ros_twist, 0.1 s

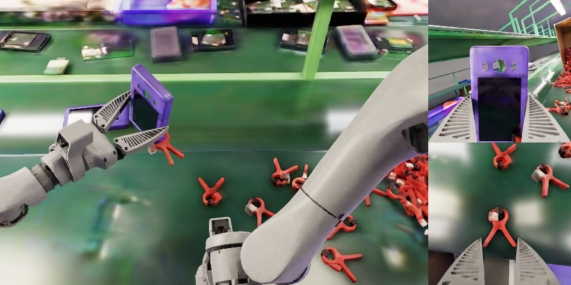R 331 -15 20, 30 3 -95, 10 -99 0, 70. L 626 146 249, 71 -71 0, -68 -68 -29, 109. Camera 28 4 813, 67 -1 -75, -2 -100 0

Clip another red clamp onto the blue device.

right_twist: {linear: {x: 0.008, y: 0.003, z: 0.007}, angular: {x: -0.02, y: -0.06, z: 0.00}}
right_gripper: {position: 0.064}
left_twist: {linear: {x: 0.000, y: 0.000, z: 0.000}, angular: {x: 0.00, y: 0.00, z: 0.00}}
left_gripper: {position: 0.070}
